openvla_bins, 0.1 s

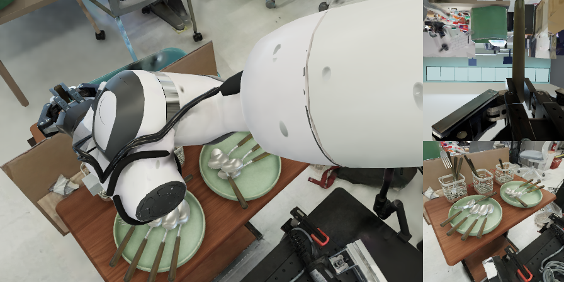R -272 -87 642, -62 -47 63, -76 56 -34, 15. Camera 822, 0 -55 -84

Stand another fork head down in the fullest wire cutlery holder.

128 129 130 128 128 128 0
